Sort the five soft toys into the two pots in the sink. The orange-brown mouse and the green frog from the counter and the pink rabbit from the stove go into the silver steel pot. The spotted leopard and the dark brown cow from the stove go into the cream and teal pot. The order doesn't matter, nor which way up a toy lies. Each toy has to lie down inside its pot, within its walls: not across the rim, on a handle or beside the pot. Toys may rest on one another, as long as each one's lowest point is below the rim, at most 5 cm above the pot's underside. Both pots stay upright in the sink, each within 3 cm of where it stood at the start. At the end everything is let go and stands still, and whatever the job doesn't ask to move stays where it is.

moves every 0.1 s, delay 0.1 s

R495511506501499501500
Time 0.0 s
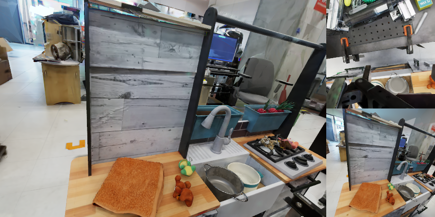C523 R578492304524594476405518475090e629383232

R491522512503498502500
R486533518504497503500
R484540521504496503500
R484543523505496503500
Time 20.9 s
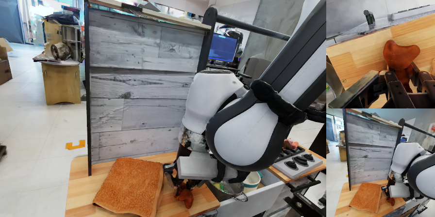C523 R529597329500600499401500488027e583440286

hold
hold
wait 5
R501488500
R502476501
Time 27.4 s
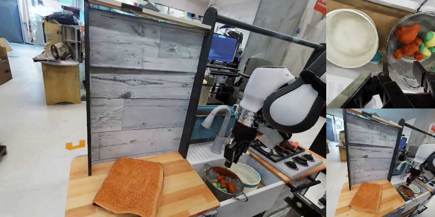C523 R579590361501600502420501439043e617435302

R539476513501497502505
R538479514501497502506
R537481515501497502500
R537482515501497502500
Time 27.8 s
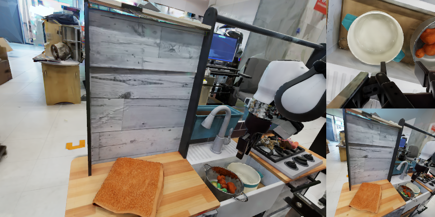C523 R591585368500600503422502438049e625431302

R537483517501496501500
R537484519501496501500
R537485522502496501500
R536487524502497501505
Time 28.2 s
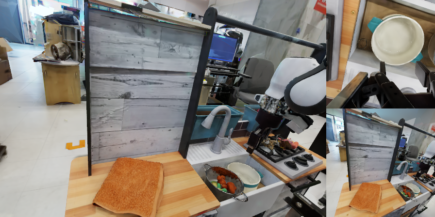C523 R604581375499600505424502435050e633430302

R537488524502497501505
R537488525502497501506
R536489525502497502500
R536491526502497502500
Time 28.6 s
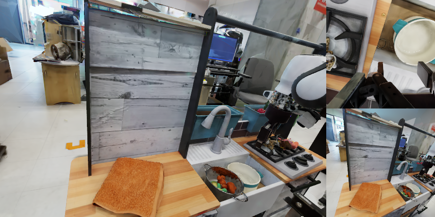C523 R614578382499600506425503433057e639430302

R536493527502497502500
R535494528502497502500
R535495528502497502500
R532496527502497503506
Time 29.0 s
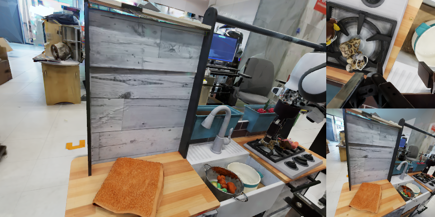C523 R627575390498600508428505431058e647431302

R528497525502497503506
R523498522501498503500
R514500516
R511500513
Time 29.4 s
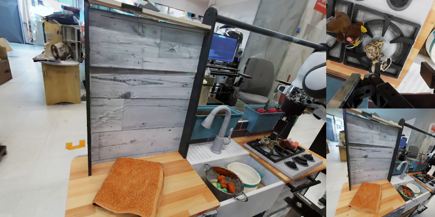C523 R635574395497600509429505430064e651433302

R509500512501499502500
R510499511
R510499511
R510499510
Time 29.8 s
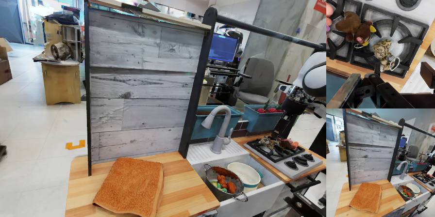C523 R638574398497600509430504429064e653435302

R509499510
R509499509
R509499509
R506499507
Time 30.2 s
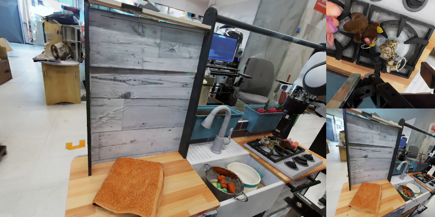C523 R641573399497600509430504429064e654436302

R504500506
R502500504
R502501503
R502500503
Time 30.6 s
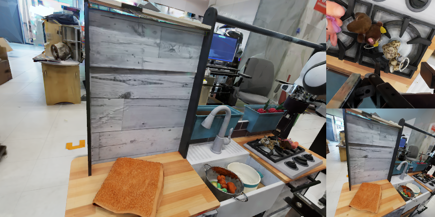C523 R641573400497599509430504429064e655437302

R502500503
R502500503
R502500502
hold
hold
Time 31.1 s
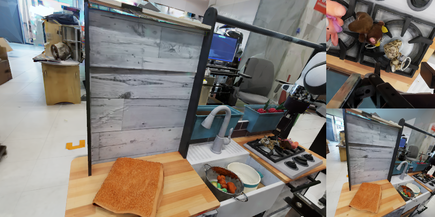C523 R642573401495599510430504429064e656437302

hold
hold
hold
hold
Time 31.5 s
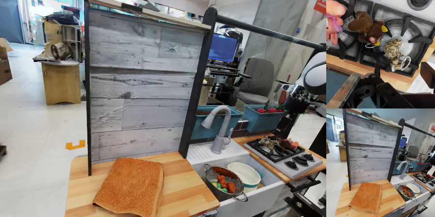C523 R642573401495599510430503429064e656438302

hold
R499510502503494499491
R498521503505489499491
R498529506506488499493
R498533508506489500500
R500530510506491500500
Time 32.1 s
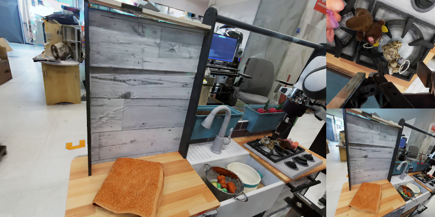C523 R641579401494599511437505422054e657441303

R501521510505494500500
R501516510505496500500
R501512510504498500500
R501511509504499499500
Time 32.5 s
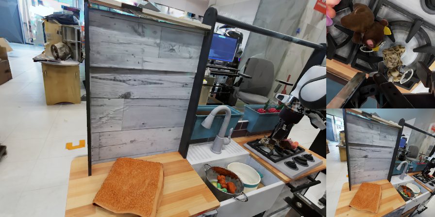C523 R641585401493599512441506419054e657447305

R500511509504499499500
R500511508504499499500
R499512508504499499500
R499512508503499499500
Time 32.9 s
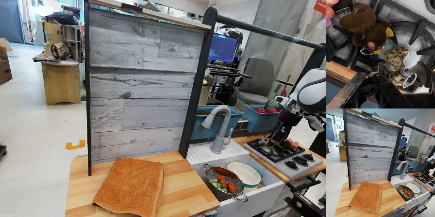C523 R641587402493599513441506419054e657449305

R499509508503499499500
R499506508503499499460
R500503507503500499460
R500501506503500499460
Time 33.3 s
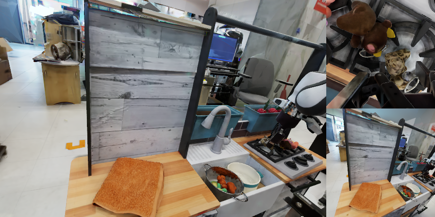C523 R641590402493599513441506419046e657452306

R500500506503500499460
R499501505503500499469
R499501504503500499476
R500501503502500499476
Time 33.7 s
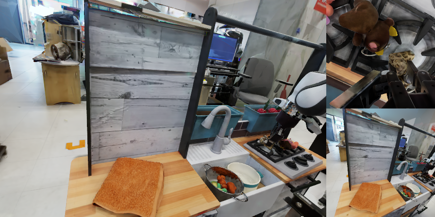C523 R640590403493599514442507419024e657452306

R501501501501500499476
hold
hold
hold
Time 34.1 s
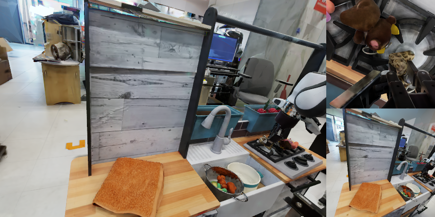C523 R640590404493599515442509419024e656452306

hold
hold
hold
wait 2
R499487499
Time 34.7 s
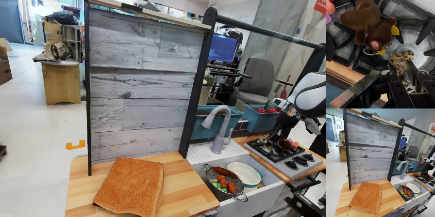C523 R641590404494599515442509419024e656452306

R499474498
R491466491499495499490
R483460481498490499490
R472468468496485498490
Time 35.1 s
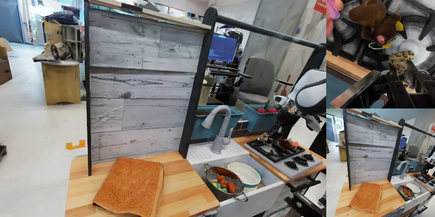C523 R640586406494598517443511419024e656450306

R467477458495481498490
R465487452494479497490
R465494450494478497490
R466499452494477497490
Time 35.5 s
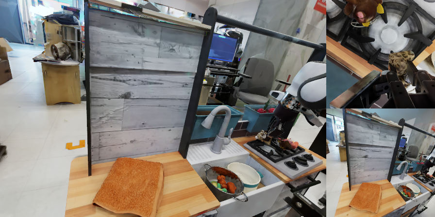C523 R631581399494599514456510411024e654442304

R466501454495477497490
R467503456495477497490
R467504458496477497490
R468505459496477498490
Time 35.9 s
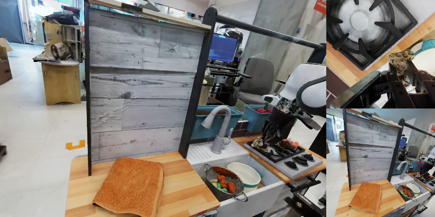C523 R620585386496600508477507403023e650440304

R468506460496477498490
R470509461497477498490
R470512463497477498490
R472517465497477497490
